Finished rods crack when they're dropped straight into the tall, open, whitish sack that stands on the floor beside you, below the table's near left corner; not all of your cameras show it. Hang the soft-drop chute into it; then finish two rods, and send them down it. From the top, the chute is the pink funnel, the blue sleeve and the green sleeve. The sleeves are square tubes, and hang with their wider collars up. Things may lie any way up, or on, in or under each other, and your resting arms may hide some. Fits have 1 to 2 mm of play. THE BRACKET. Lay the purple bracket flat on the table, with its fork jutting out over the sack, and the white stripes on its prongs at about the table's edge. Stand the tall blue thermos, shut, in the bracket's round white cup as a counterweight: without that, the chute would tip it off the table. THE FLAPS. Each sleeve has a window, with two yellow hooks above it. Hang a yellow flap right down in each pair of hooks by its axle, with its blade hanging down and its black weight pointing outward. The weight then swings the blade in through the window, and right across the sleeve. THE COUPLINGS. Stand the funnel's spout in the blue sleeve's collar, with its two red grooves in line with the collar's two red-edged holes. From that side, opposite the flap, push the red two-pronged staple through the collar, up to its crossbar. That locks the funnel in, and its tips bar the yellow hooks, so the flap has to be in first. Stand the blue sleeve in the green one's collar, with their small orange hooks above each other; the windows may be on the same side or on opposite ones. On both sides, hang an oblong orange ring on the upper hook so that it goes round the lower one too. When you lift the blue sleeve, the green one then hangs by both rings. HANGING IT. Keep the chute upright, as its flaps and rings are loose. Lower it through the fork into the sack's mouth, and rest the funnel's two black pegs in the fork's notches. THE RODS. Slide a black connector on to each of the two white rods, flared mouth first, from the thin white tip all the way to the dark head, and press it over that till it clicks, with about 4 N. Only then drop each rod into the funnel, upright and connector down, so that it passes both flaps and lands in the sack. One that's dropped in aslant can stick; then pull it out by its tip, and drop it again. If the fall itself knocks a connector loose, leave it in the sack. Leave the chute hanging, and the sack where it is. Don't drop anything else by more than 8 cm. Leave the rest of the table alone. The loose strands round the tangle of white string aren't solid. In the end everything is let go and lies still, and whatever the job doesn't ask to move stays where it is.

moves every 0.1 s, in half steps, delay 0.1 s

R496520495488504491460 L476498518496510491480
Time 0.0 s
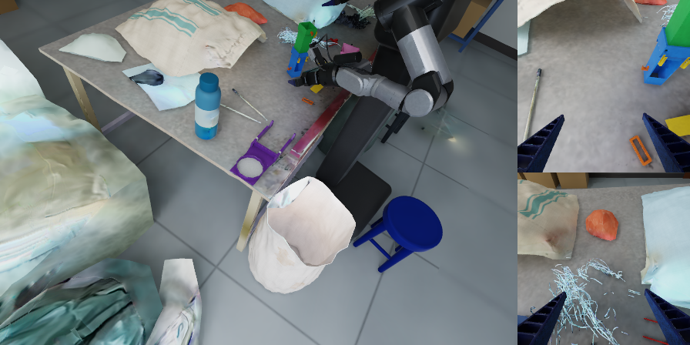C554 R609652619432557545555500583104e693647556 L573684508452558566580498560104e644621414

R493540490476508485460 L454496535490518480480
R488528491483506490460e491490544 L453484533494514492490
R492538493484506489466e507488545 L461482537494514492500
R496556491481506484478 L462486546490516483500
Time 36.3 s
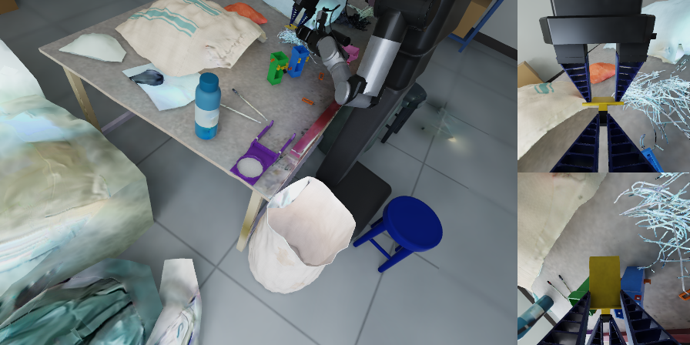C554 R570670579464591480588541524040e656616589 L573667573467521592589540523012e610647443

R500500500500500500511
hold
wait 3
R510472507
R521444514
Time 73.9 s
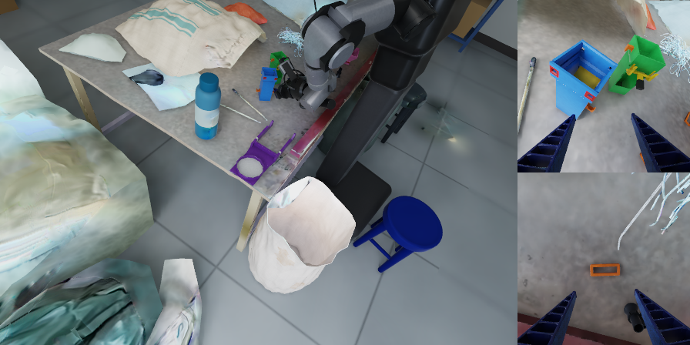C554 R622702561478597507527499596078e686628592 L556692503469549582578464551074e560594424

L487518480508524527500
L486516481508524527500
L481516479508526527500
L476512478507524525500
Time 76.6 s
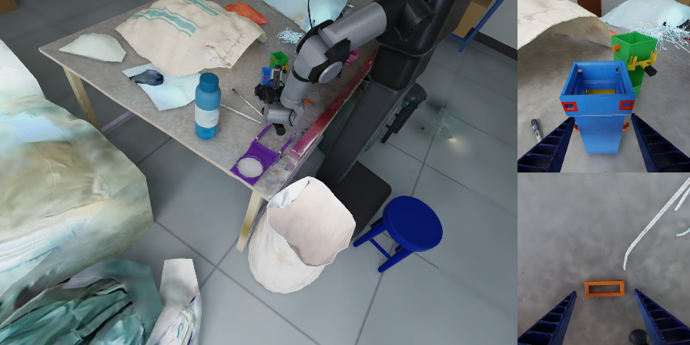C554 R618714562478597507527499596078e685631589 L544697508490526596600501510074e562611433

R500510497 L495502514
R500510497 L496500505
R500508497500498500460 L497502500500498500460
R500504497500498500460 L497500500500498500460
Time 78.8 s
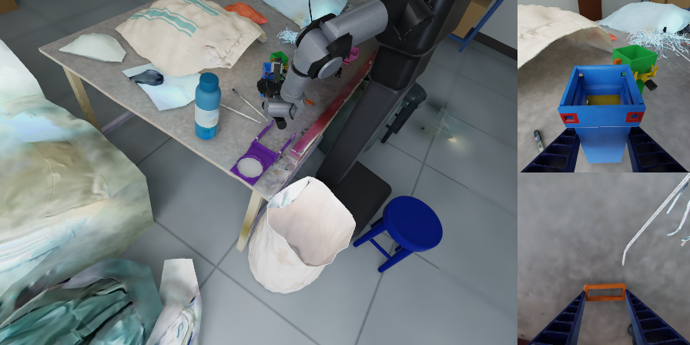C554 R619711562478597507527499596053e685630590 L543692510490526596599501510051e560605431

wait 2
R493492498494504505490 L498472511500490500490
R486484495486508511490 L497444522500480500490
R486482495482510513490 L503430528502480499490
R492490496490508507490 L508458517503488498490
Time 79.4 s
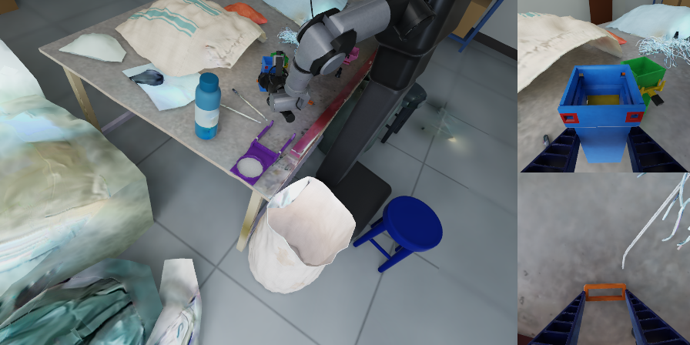C554 R616708561473596502530506595053e687630591 L541684513480526595598502520051e559600429

R490490493490508507490 L506456515503490498490
R483486490486508511490 L502444516499484498490
R481486494482510513490 L505430526502482499490
R486492495489506508490 L509456518500490497490
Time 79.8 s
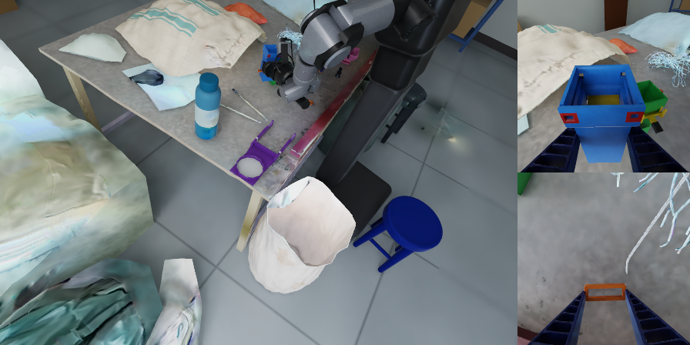C554 R613706560466594495535518592053e691629591 L541673517470525592595502531051e559593425

R486492495490506507490 L512458519500492497490
R480486493486508511490 L508444524500488500490
R479484496482510513490 L514430532503488500490
R488492497490506507490 L510456520503494500490
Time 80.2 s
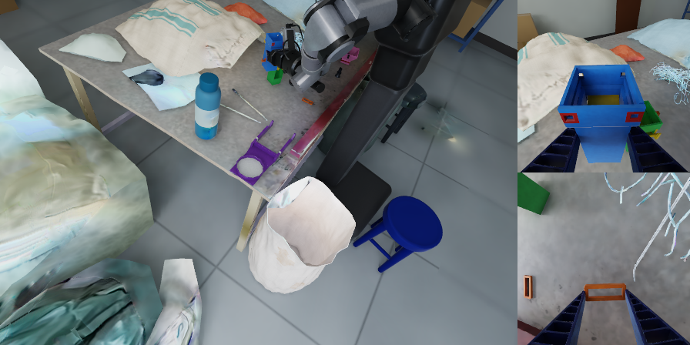C554 R609703559458590488539529588053e694629592 L542663522462526589592501539051e559588424

R488492497490506507490 L521476534502496499490
R478488494486510511490 L527484549500490500490
R478486497484512512490 L542476566504490499490
R488492497490506507490 L527486539503494498490
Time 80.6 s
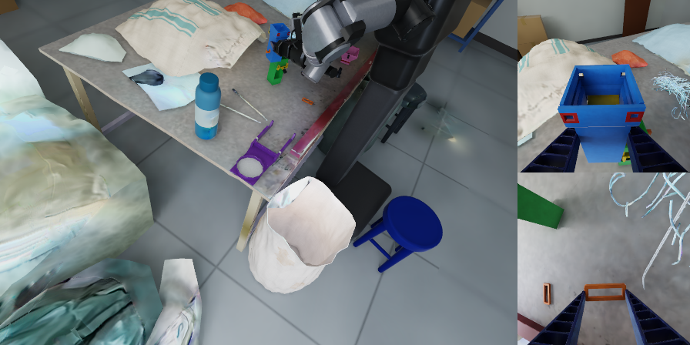C554 R605700558451585483541540582053e697629591 L546658530456526586589501545051e558590427

R486492498489506508490 L526500538503496498490
R476486495484510512490e518510487 L529516548500490500490
R476486498484512512490e516512485 L536518558502490499490
R468482491479512516490 L519508531
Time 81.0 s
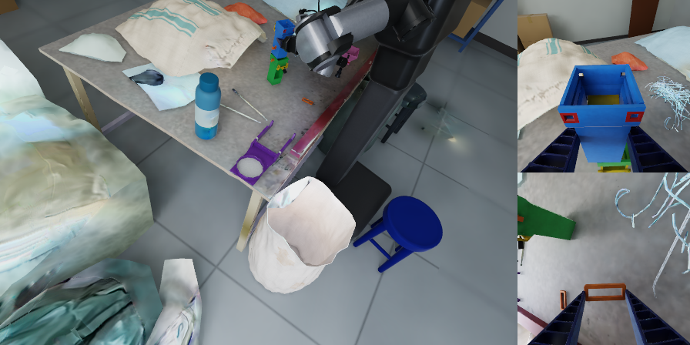C554 R600697557444580478543551575053e700630590 L553660539451526583586500550051e557602433

R464478492476514518490 L503500508
R462478493474516519490
R462478493474516519490
R464480495474516519490
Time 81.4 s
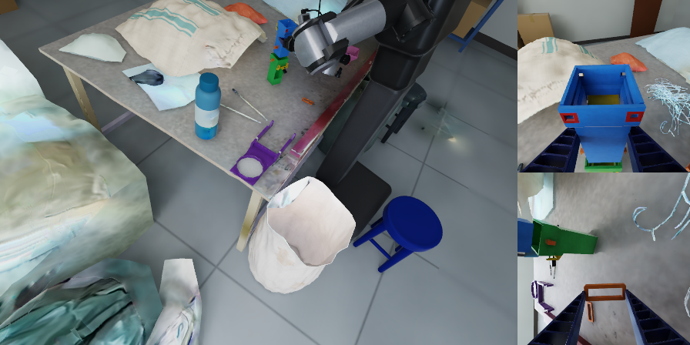C554 R592692555431566472541569560053e703632587 L554661542450526583586499552051e558606437

R464478495474516519490
R464480495473516518490
R465480497475516517490
R480490500487510510490e501514479
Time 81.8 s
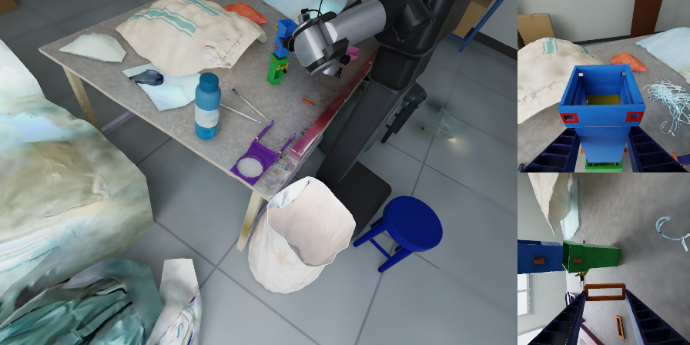C554 R584686553419550469536584540053e704634584 L554661542450526583586500552051e558606437

R484492499487508510490e501514479
R480488497484510512490
R480490500486510511490
R489494498490506507490
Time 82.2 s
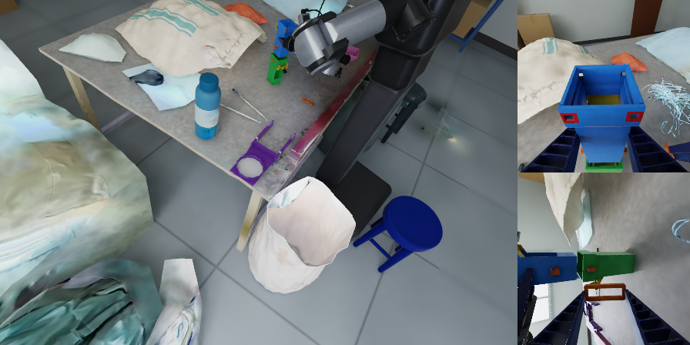C554 R580684553413539469531591529053e704637580 L554660542450526583586500552051e558606436

R490498500492506503490
R489496498491506504490
R489494498492504506490
R493498500494504505490
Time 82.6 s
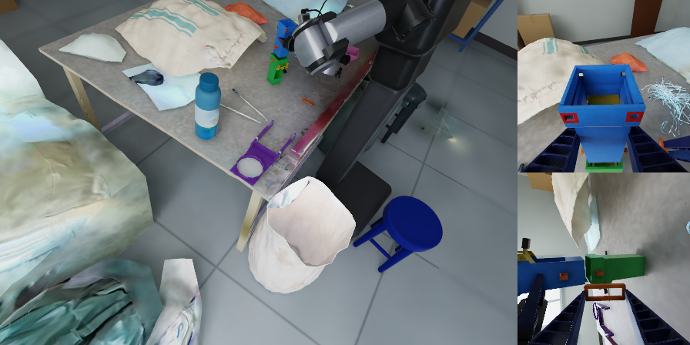C554 R577682552411533470528594522053e703638577 L554660542450525583586500552051e558606436

R493498500494506505490
R492498499494506505490
R492498499494504505490
R496500501495502504490
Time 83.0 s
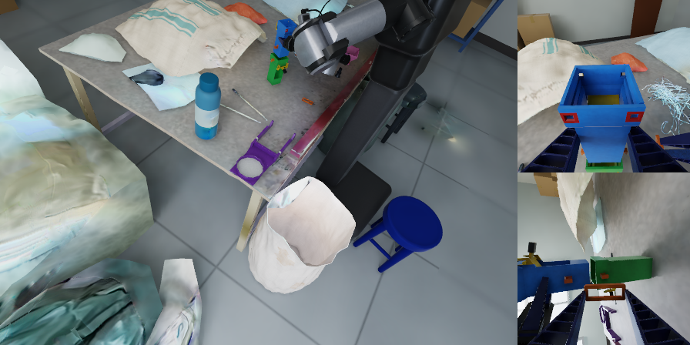C554 R575681552408528471525596517053e703640574 L554660542450525583586500552051e558606436

hold
R503504500
hold
hold
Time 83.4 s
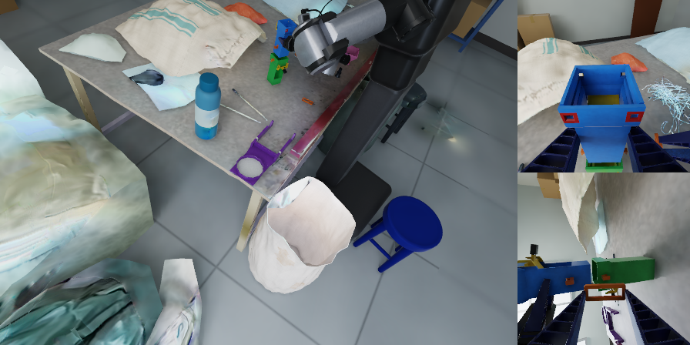C554 R575681552408527472524596515053e702641573 L554660542450525583586500552051e558606437

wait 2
L500504500
L500510500
L502514499
L503516498
L503514498
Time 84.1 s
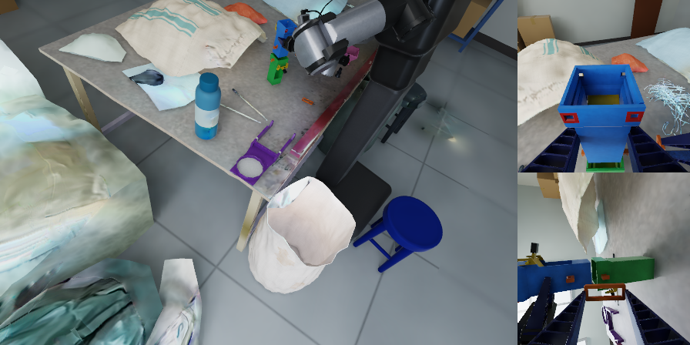C554 R575681552408527472524596515053e703641572 L553661542450525583586500552051e558607437

L503510498
L506506498
L506506498
L504506499
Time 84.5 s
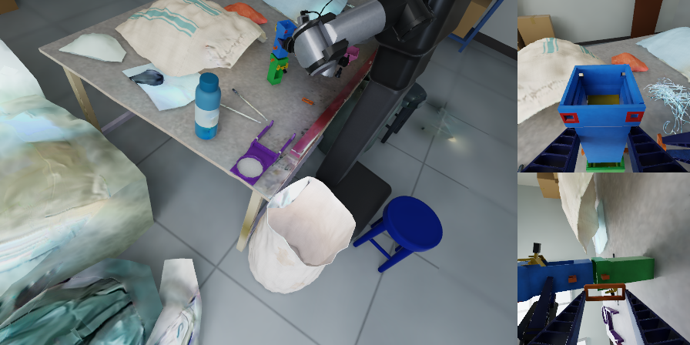C554 R575681552408527472524596515053e703641572 L554662542450525583586500552051e558607437

L502504499
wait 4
L500506500
L502510499
L502506499
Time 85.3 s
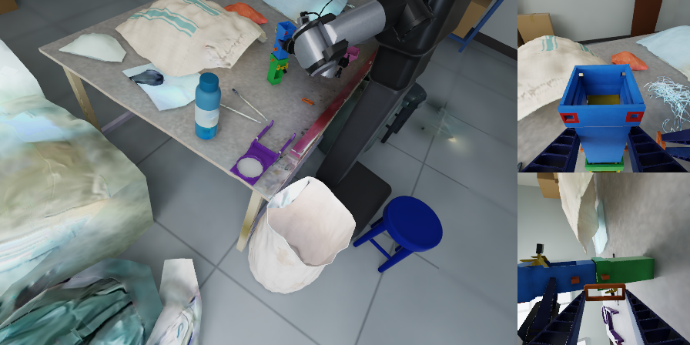C554 R575681552408527472524596515053e703641572 L554663542450525583586500552051e558608437

L500506500
L500508500
L500506500
hold
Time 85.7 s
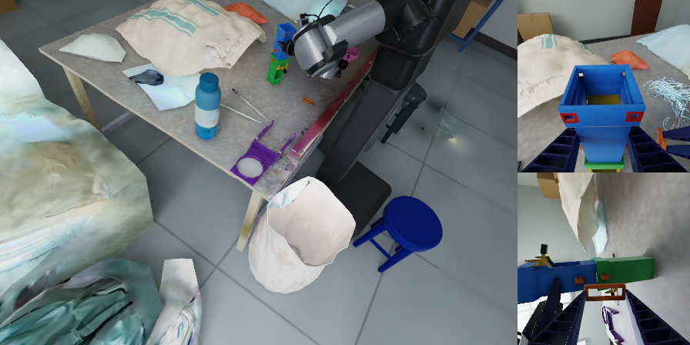C554 R575681552408527472524596515053e703641572 L554665541450525583586500552051e559609437

hold
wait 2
L501506502
L500512500
L499510498
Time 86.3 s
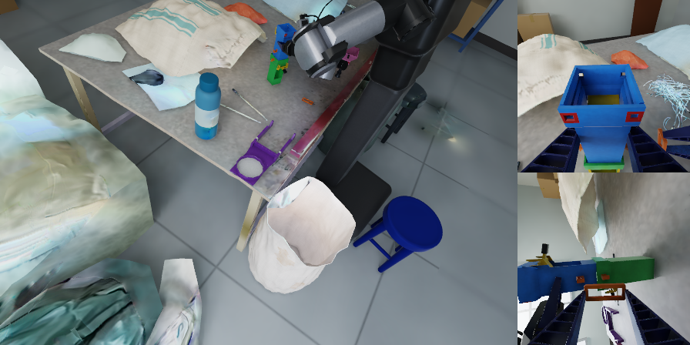C554 R575681552408527472524596515053e703641572 L554666542450525583586500552051e559609437

L500508500
L500510500
L502510499
L502510499
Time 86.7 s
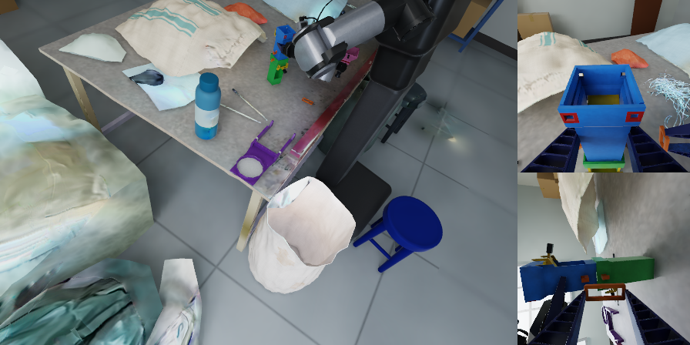C554 R575681552408527472524596515053e703641572 L554667542450525583586500552051e559611438

L500510500
L499512498
L499508498
hold
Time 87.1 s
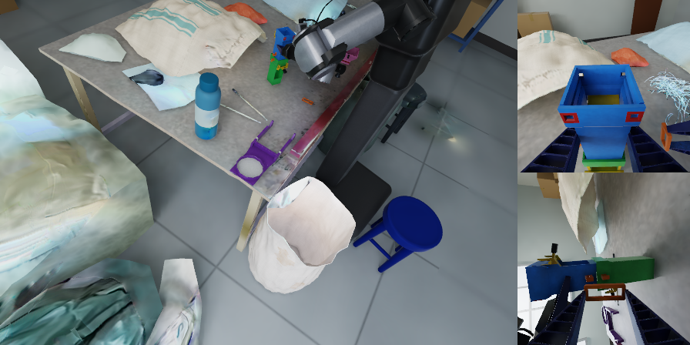C554 R575681552408527472524596515053e703641572 L554669542450525583586500552051e560612438

hold
hold
L500502500497500500515
L500502500497500500515
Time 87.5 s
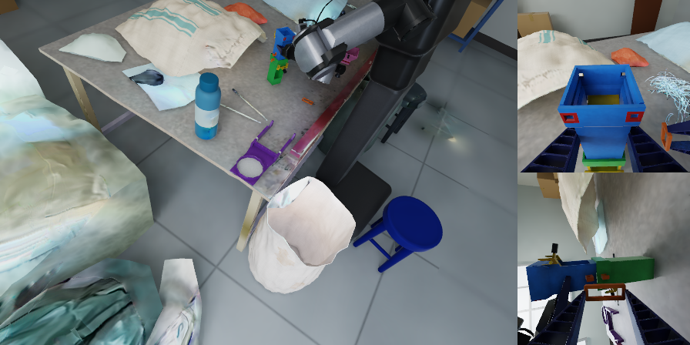C554 R575681552408527472524596515053e703641572 L554669542450525583586500552052e560612438

L500500500500500500512
hold
hold
hold
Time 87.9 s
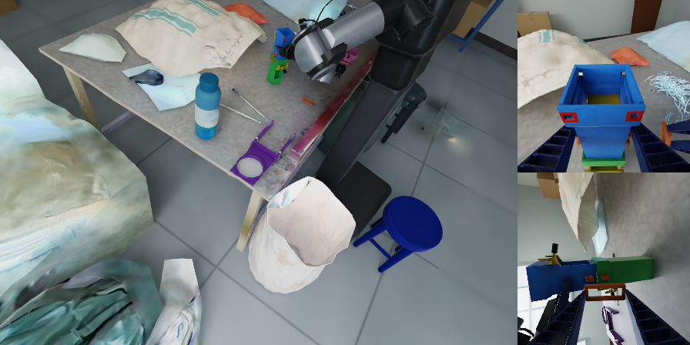C554 R575681552408527472524596515053e703641572 L554670542450526583586500552064e560611438

hold
L508494484
L519490468
L515496476
L513496480
L513492478
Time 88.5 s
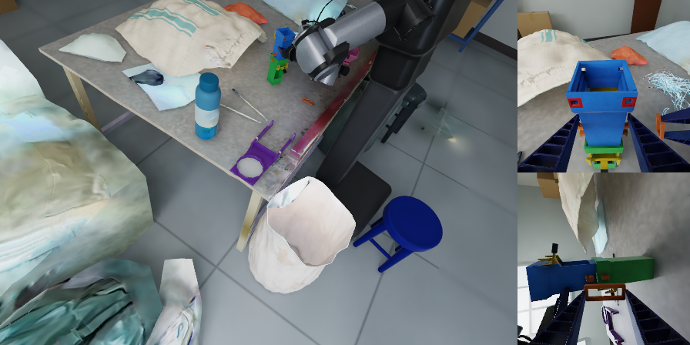C554 R575681552408527472524596515053e703641572 L557668538450526583586500551064e560610435

L515496476
L513496480
L510496483
L508496487
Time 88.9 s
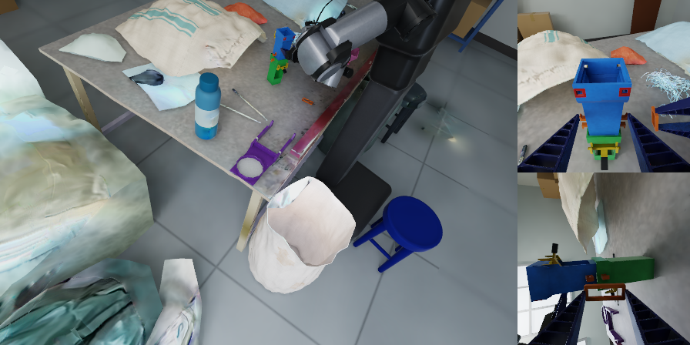C554 R575681552408527472524596515053e703641572 L559667533450526583586500551064e561609433

L506498491
L506498491
L504498489
L506498488
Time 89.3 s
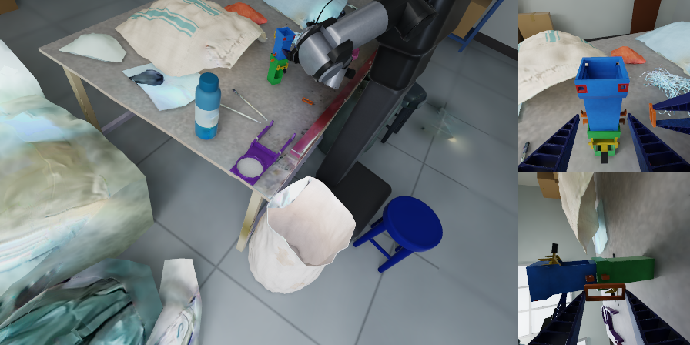C554 R575681552408527472524596515053e703641572 L560666532450526583586500551064e561608431

L506498491
L502500496
hold
hold
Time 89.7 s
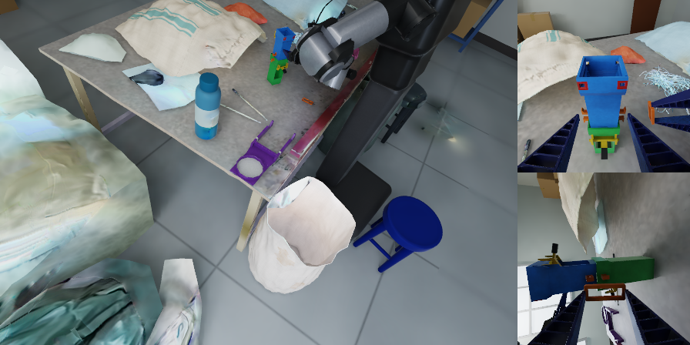C554 R575681552408527472524596515053e703641572 L561666530450526583586500551064e562608430

hold
L519520488497514500513
L540540477492526499513
L532542476490520500507
L527542477493520500500
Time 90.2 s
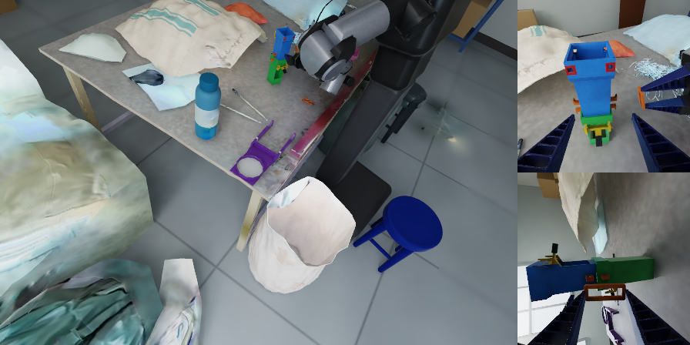C554 R575681552408527472524596515053e703641572 L566671528460528587591501542077e561605429

L531552471490528500500
L524548472490522500500
L519542473491522502500
L526548468491528502500
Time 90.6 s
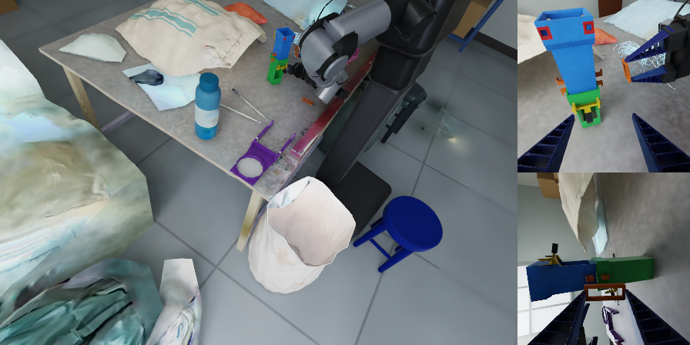C554 R575681552408527472524596515053e703641572 L572680523475533591597502525077e561603427

L515540471491520502500
R492500496 L515540471491520502500
R487500492 L523546465491528502500
R488498491 L513538470491520502500
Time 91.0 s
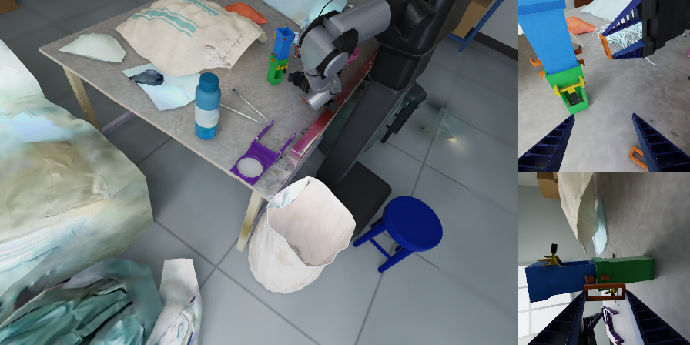C554 R574681551408527472524596515053e702641572 L577688517492539592600503507077e561601427

R488500491 L514538472490522503500
R484500489497500500490 L523546465488532501500
R490500493 L511532474491520502500e502502496
R491500494 L510526480492518503500e504502495
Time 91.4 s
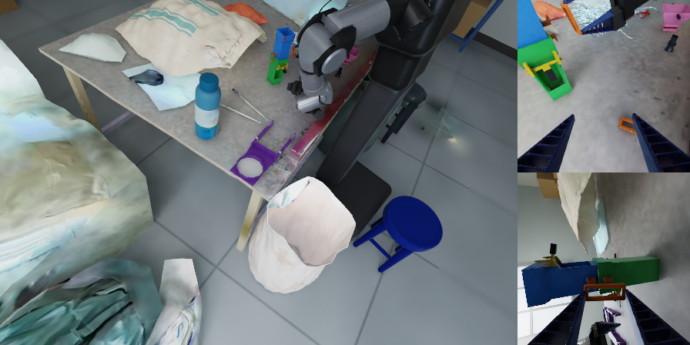C554 R572681550408527471524596514053e699642572 L582697510508545589599504489077e559600429

R487500492 L518530474491524502500
R487498492 L511528474491520502500
R490500493 L511520482493518500500
R490502493 L514518482493520500500
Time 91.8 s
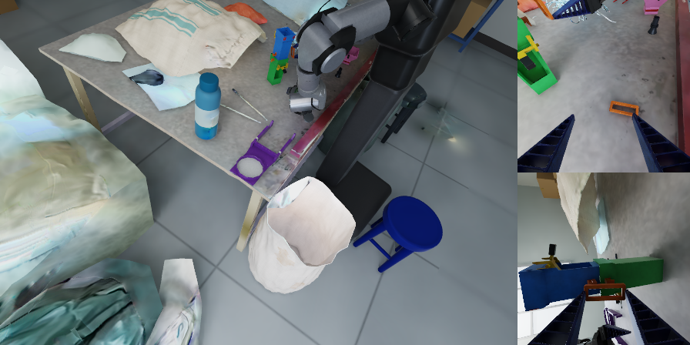C554 R570681549408527471524596514053e697642572 L585702505521550584597503474077e559600429

R490500493 L510516487494518502500e500498500
R492500496 L507512490494514502500e504500495
R495500496 L500508493496506501500
L502506496496506501500
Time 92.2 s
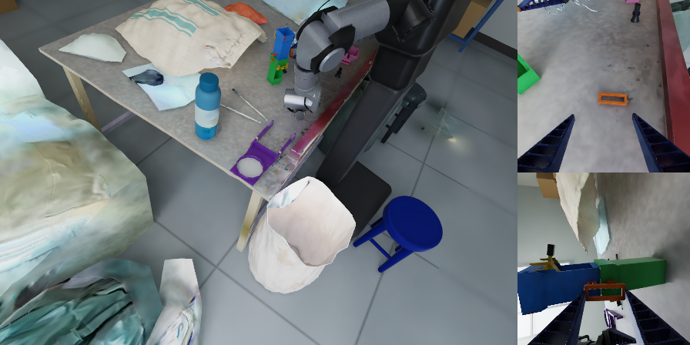C554 R568681548408527471524596514053e696642572 L587705502530554579593502463077e558600430

L506506498496510501500
L507506500496512501500
L507506500496512501500
L509506498496512501500e500502500
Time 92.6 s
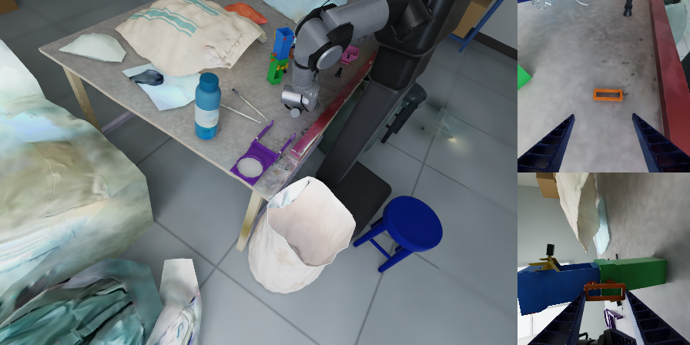C554 R568681547408527471524596514053e696642572 L589706501535557574590501457077e557599432

L508508497496510501500e502502499
L499504498
hold
hold
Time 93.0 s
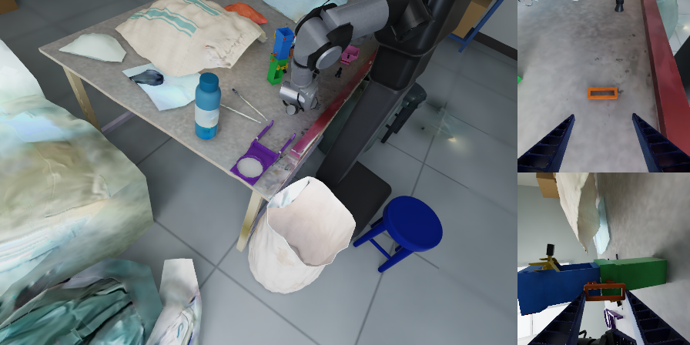C554 R568681547408527471524596514053e696642572 L590707500539559571588500452077e557599432

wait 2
R495500496497498500490
R487498492
R485498494
R484500492500496500490
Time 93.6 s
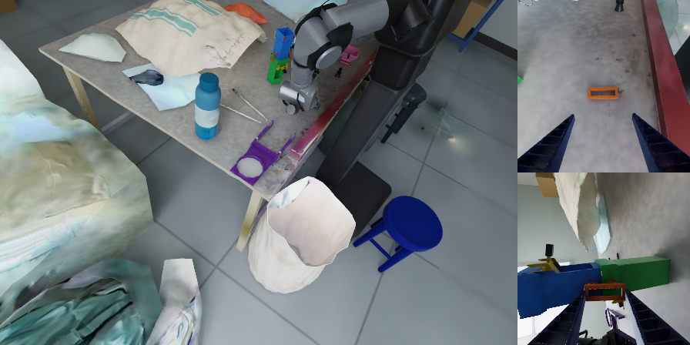C554 R566681546408527470524596513053e694643571 L590707500539559571588500452077e557599432

R486502491498496501490
R488502494
R494504499
R496504501495500506490
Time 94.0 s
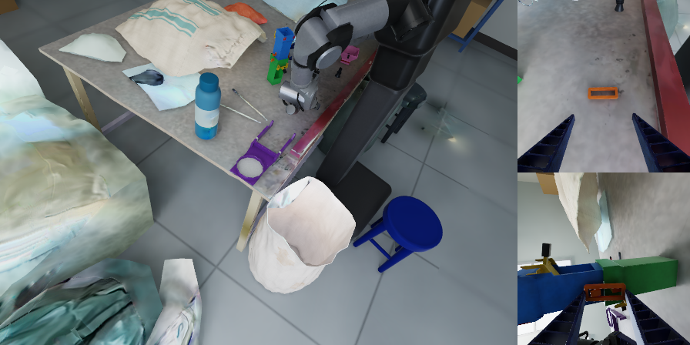C554 R563682544409526468523596513053e691643569 L590707500539559571588500452077e557599432

R496506501493500510490
R500514503490502510490
R498510504487502520490
R497508502481502527490
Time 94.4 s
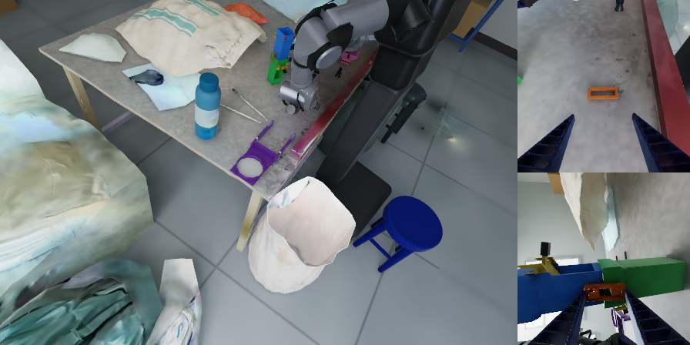C554 R562682543407515466513599508053e688646562 L590707500539559571588500452077e557599432

R500512507485502514490
R502510509e495498504
R501500504
hold
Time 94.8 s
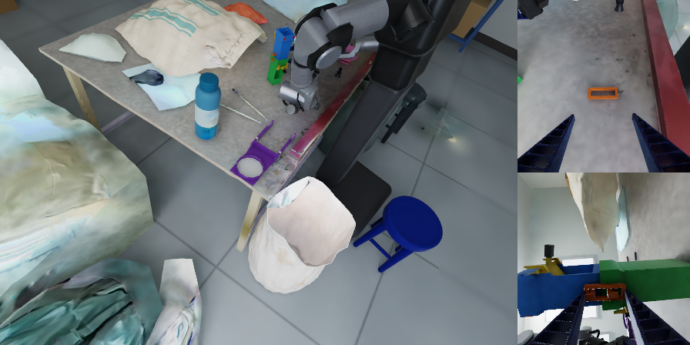C554 R562683544406505466505600500053e683647556 L590707500539559571588500452077e557599432

hold
hold
R501500502501500502517
R501500502501500502517
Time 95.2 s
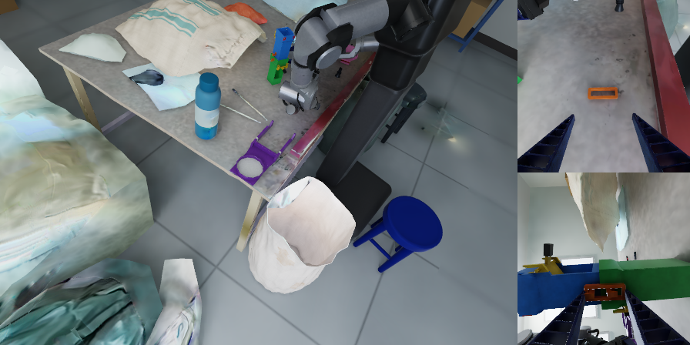C554 R562683544406505466505600501054e683647556 L590707500539559571588500452077e557599432

R500500503500502500514
hold
hold
hold
